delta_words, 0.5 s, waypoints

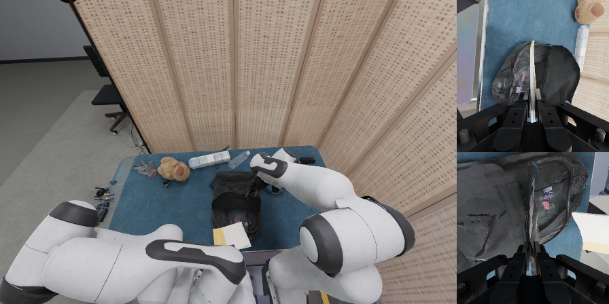R 80 902 455, -51 85 -17, -18 -30 -94, 6. L -10 831 172, -8 72 69, -19 -69 70, 6. Camera 1091, -3 77 64, 100 3 0

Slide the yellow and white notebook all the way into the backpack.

R left 1 up 50 away 10 tipaway 1 close 6 L left 5 down 78 tipaway 15 cw 12 tipleft 3 close 6
